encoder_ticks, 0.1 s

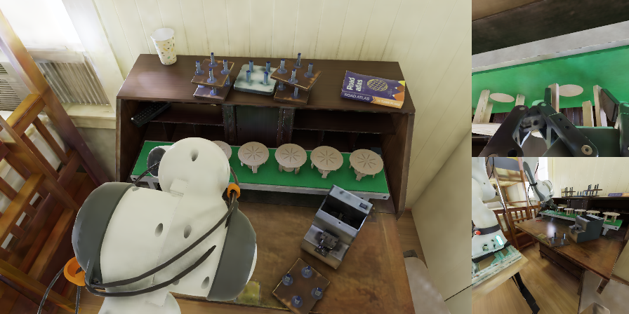R joints -56 23 44 -125 -99 158 101, 633 -131 120, 54 -32 -78, 48 88 -2, 63. Camera -18 -202 947, 64 -1 -77, -6 -100 -4
1408,2308,2545,622,919,3851,3193,63

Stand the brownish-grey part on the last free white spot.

1423,2344,2538,650,882,3828,3241,48
